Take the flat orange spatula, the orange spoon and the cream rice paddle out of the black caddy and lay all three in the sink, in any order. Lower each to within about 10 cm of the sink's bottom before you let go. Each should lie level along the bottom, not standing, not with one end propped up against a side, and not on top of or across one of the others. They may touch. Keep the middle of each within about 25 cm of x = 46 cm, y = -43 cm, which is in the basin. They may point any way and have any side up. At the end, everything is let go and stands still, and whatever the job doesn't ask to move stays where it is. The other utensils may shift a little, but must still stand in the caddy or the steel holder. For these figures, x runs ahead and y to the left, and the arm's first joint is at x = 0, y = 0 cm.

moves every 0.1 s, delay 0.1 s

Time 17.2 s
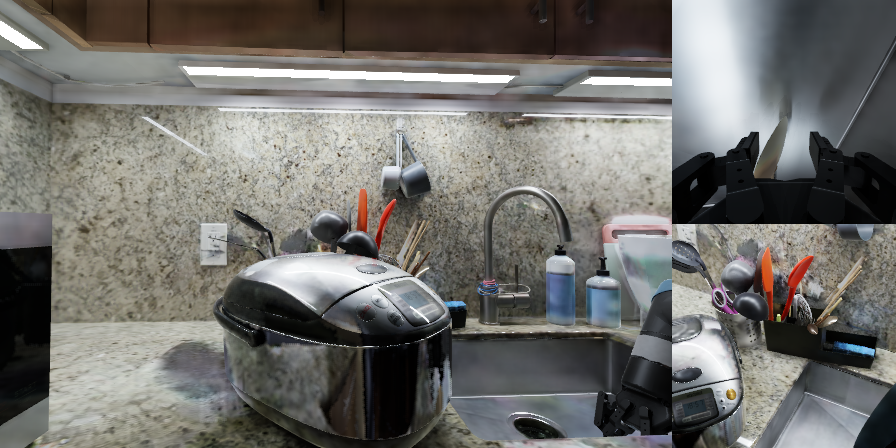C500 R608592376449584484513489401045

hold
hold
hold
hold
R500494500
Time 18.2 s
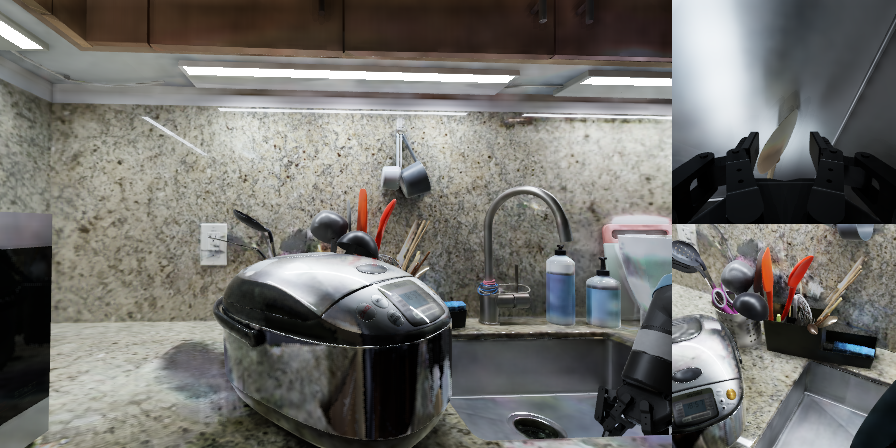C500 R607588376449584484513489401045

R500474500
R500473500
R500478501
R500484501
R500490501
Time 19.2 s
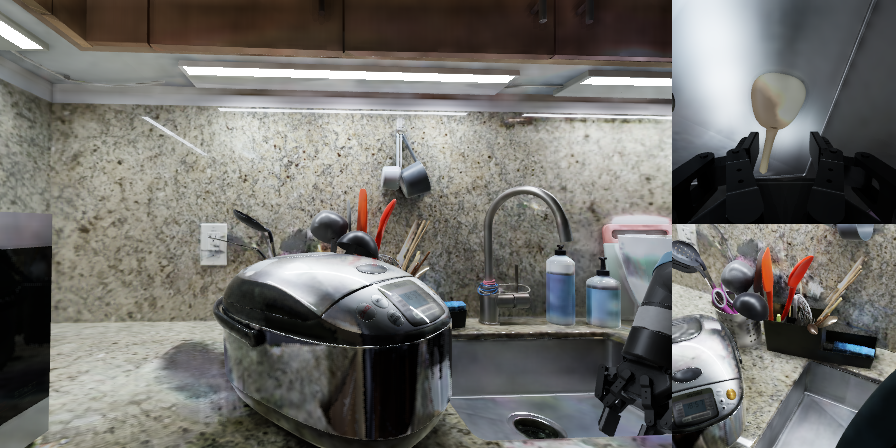C500 R607579376449584484513489401045

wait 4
R498500504502498499500
R494498514508491496500
R486492530519480491500
R473483550531468486500
R458469570543455480500
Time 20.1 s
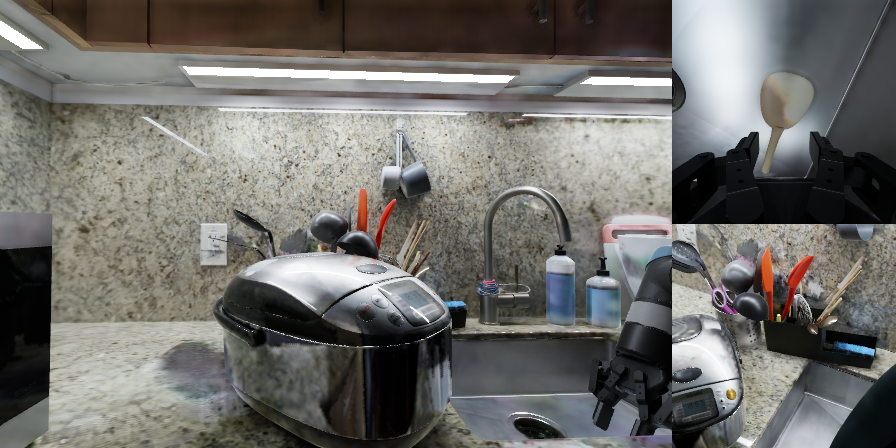C500 R606578380454588487522498403045

R438450587553445475500
R446455572544455480500
R427435578549451477500
R407412579555448474500
R421424562545459479500
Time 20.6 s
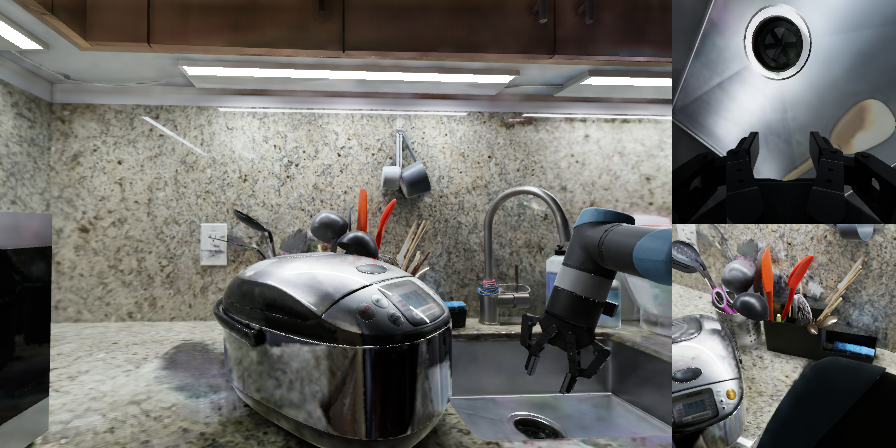C500 R590565404475596516569529434045

R400399560551456476500
R423421540538469482500
R404397535545466479500
R425419523534475485500
R406394517542472482500
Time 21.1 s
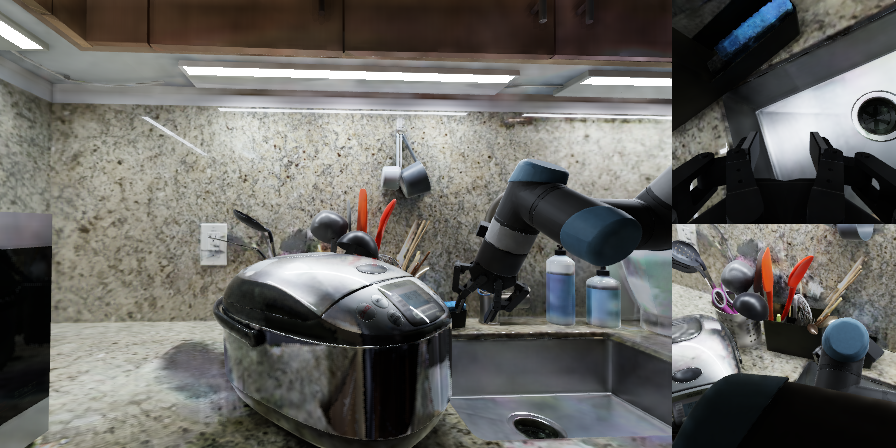C500 R563538420482584551594530483045

R427417509532479487500
R412395500539477484500
R433419496529483489500
R423403487534483487500
R422397479535484488500
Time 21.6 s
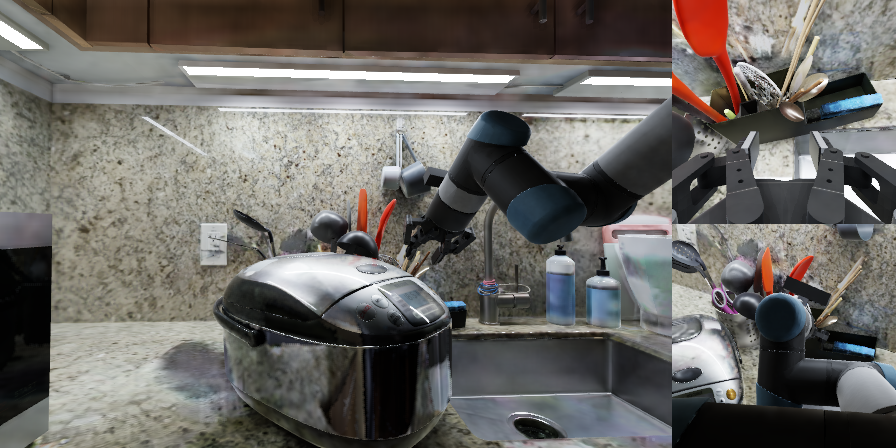C500 R540511422479564574598516513045

R438417481528488491500
R443421477526489492500
R457439479520492495500
R470457484514495496500
R481473489508497498500
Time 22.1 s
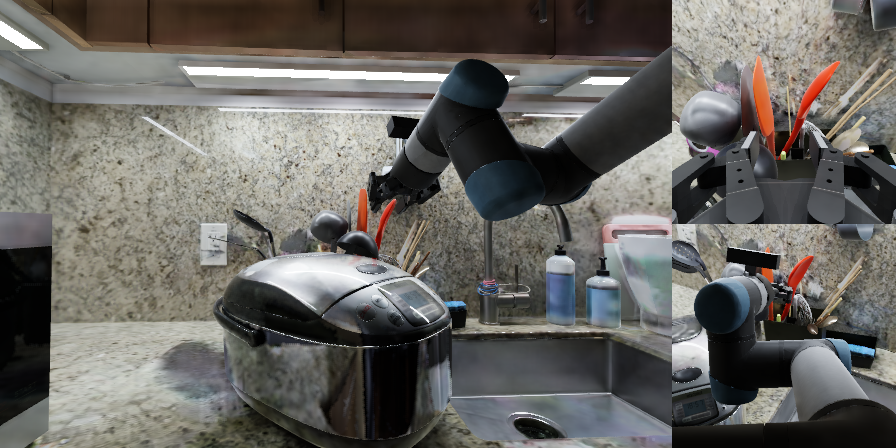C500 R523488416475544586596502527045

R489485493505498499500
R494492496
R496495497
R497497498
R498498498
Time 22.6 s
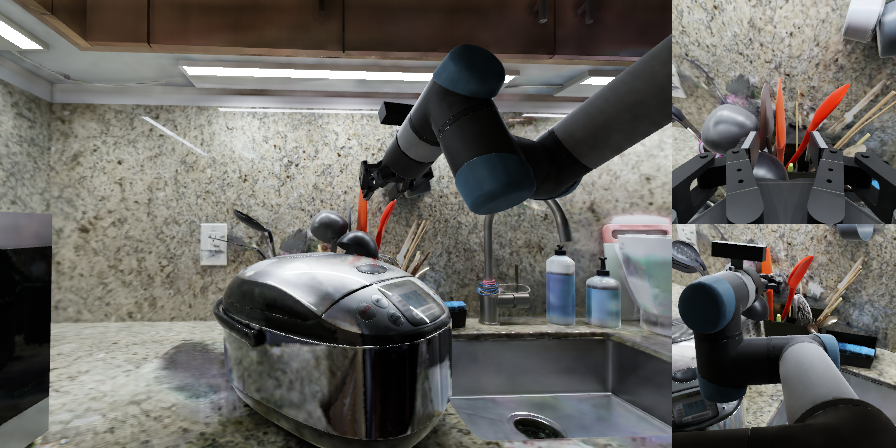C500 R521484415474541588596500529045

R499499499
hold
hold
hold
hold
R499503505499501500480
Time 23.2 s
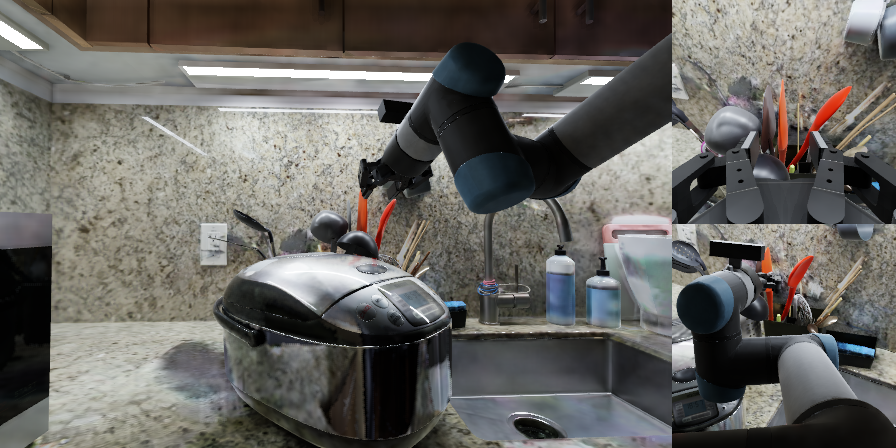C500 R520484414474540588596500529045

R497506510499501500480
R495508515499501500480
R494512519
R493514522499501500490
R494515521
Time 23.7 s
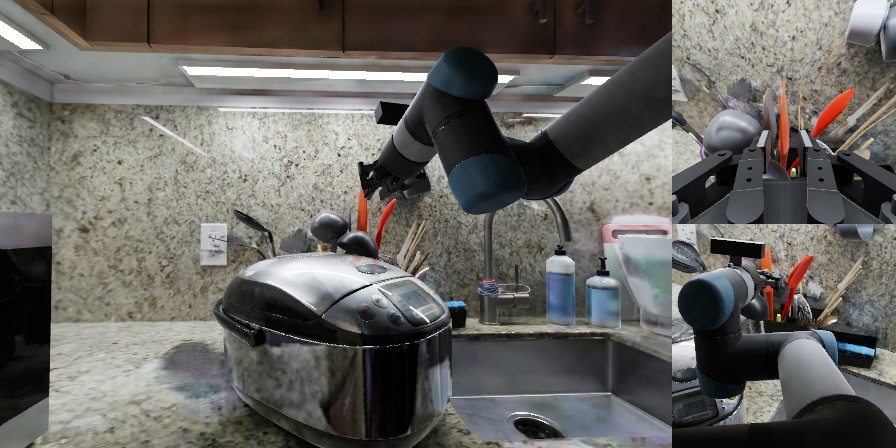C500 R519484418474540588596500529025

R495515521
R495514520
R496514519
R497513518
R497513516
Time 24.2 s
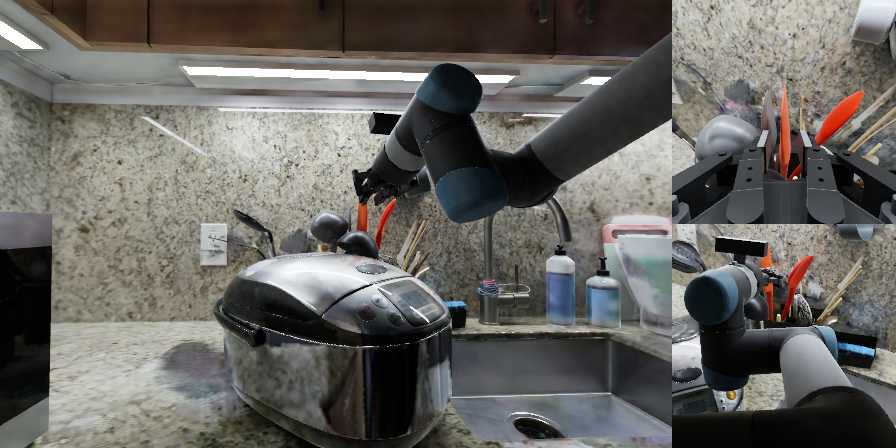C500 R517486423474540588596500528025

R498513515
R498512514
R498512513
R498511512
R499511511
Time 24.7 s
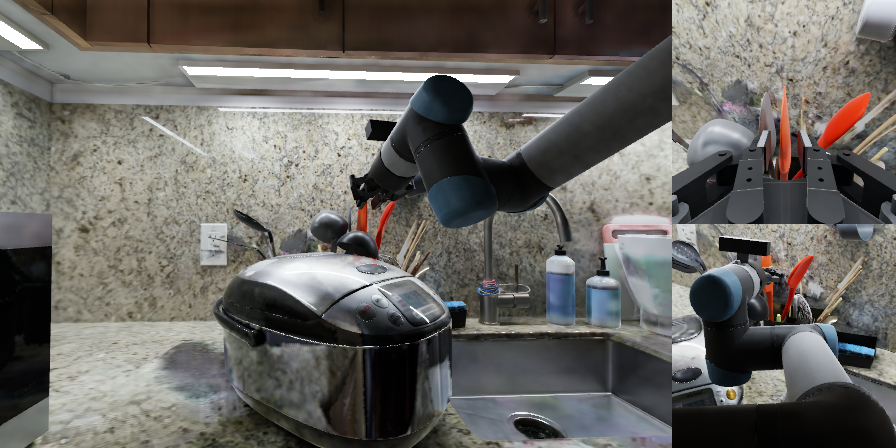C500 R516488426474540588596501528025

R499510510
R499510509
R499510509
R500510508
R500509508
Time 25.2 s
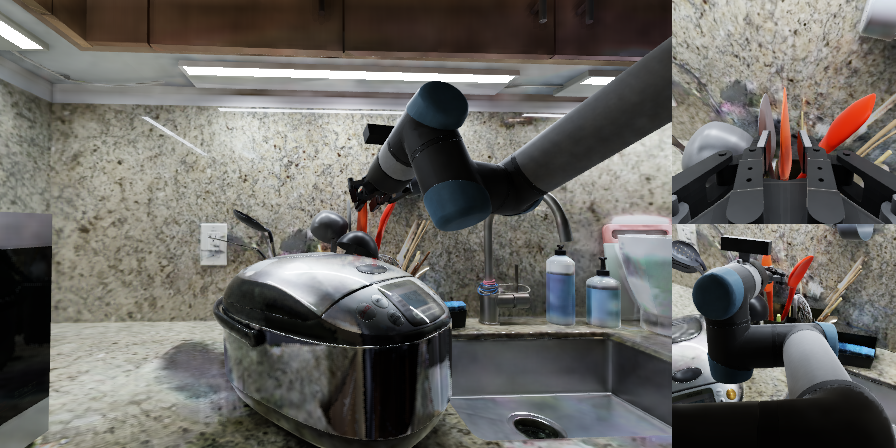C500 R515489429474540588596501528025

R500509507
R500509507
R500509506
R500509506
R500509506
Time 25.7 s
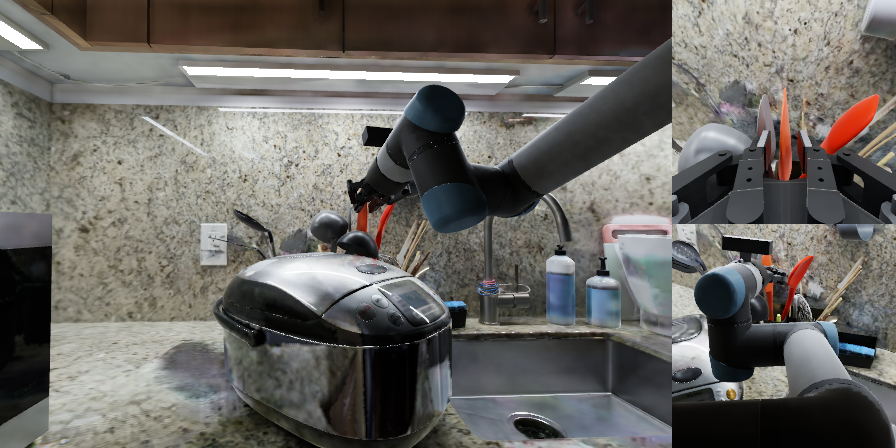C500 R515490430474540588596501528025

R500509506
R500509506
R500509507
R501509507
R501509506
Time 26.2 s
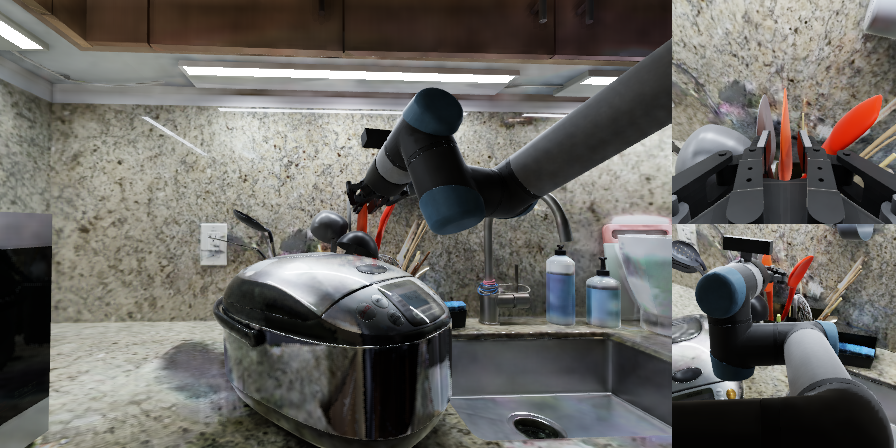C500 R515490431474540588596501528025

R501508505
R501508504
R501507504499501499475
R501507503499501499475
R501505502500501499475
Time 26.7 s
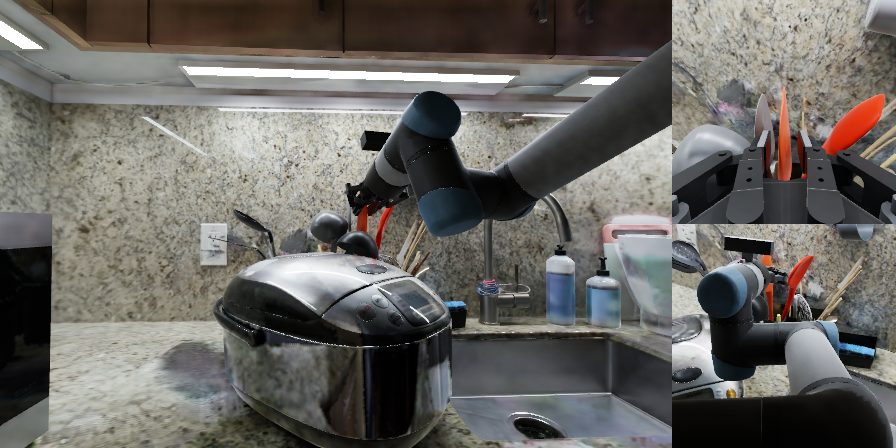C500 R515491432474541588596500528025

R501503501
R500501500500500500485
R500501500500500500490
R500501499500500500490
R500501499500500500490
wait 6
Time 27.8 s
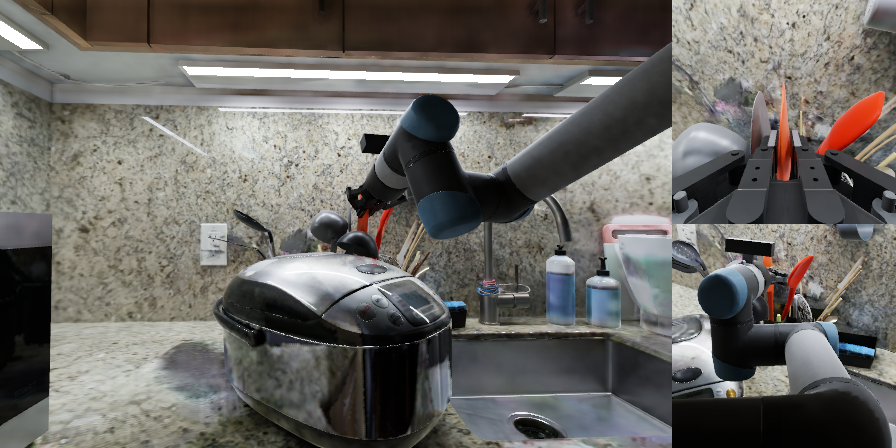C500 R515492432475540588596500527011

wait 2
R504486495501500501490
R514451482505500505490
R529409463510501510490
R544371445515501514490
R539386451514501513490
R544384444515501513490
R538405451513501511490
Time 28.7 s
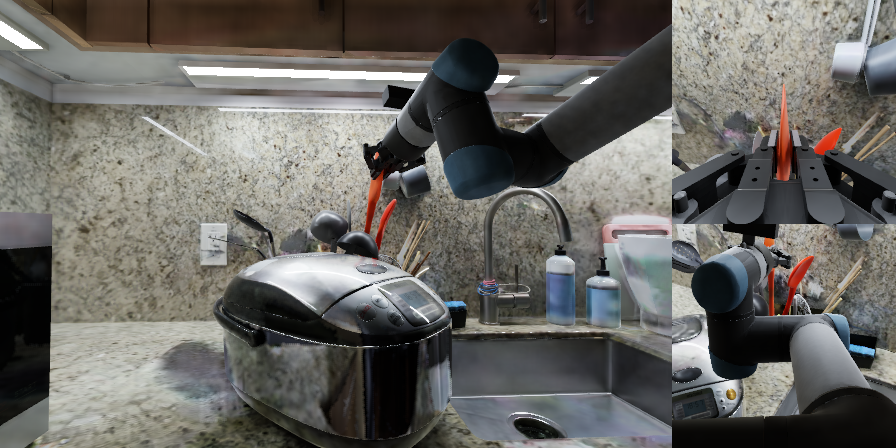C500 R524466421473529592596507527011

R528429463509501509490
R519452475506501506490
R511470485504500504490
R506481491503500502490
R504487495
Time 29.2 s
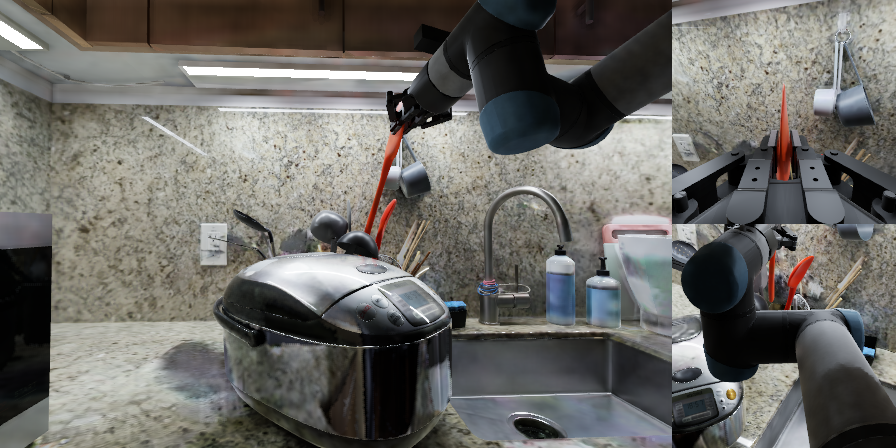C500 R531451413472521594596511527011

R503489496
R502491498
R501494499
R501496500
R500499500
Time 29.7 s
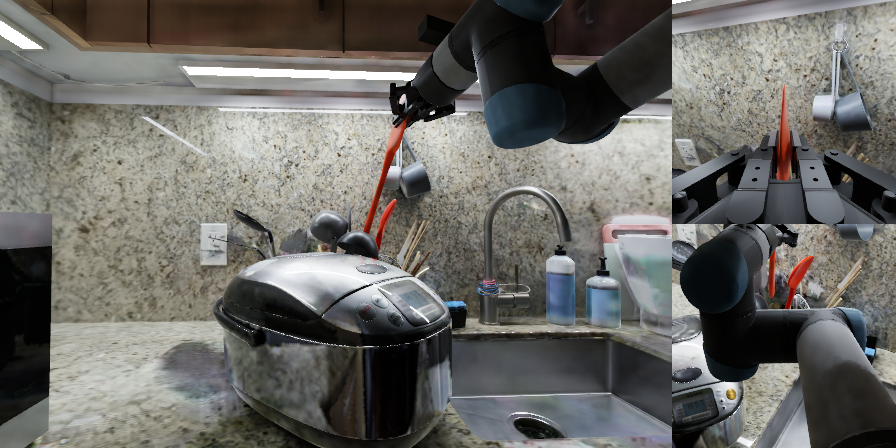C500 R531448412471519594596511527011

hold
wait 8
R510505501497502501490
R537515501490506504490
R577531497481512509490
R619549487471519514490
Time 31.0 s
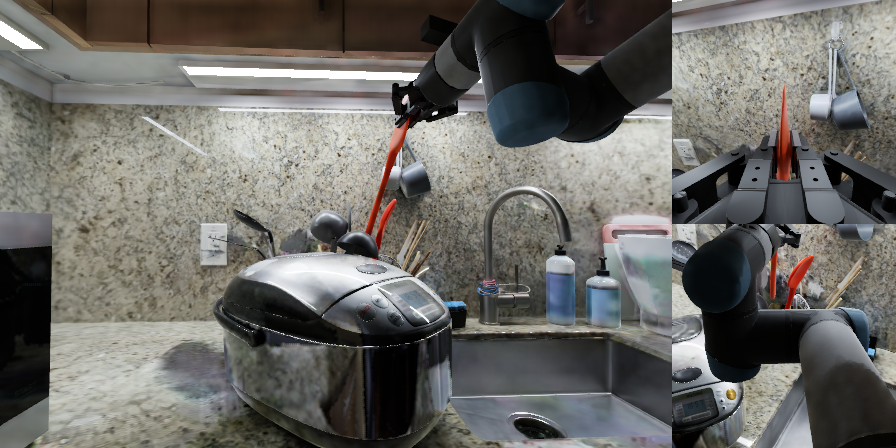C500 R536450412474522594596514524011

R605543486475517513490
R626557470470523517490
R594544473477518513490
R609558456473524516490
R615568442471528519490
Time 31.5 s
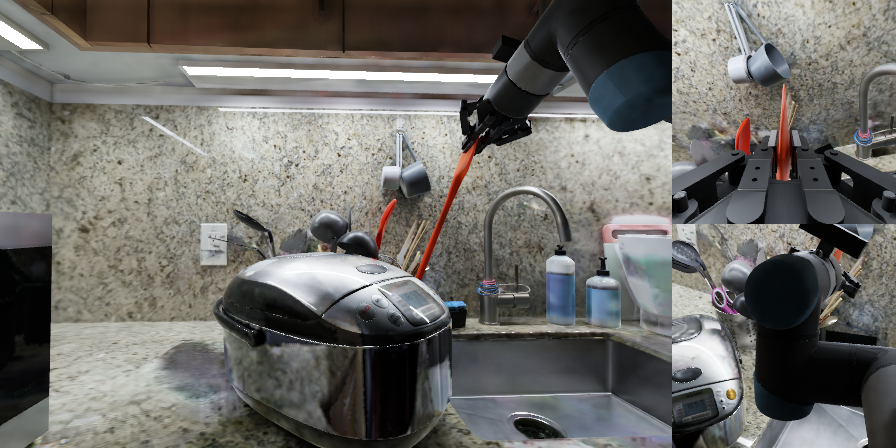C500 R570465406487546588595532498011

R592557449477523515490
R587559444478524516490
R566548451483519513490
R546534464488514509490
R529522476492509506490
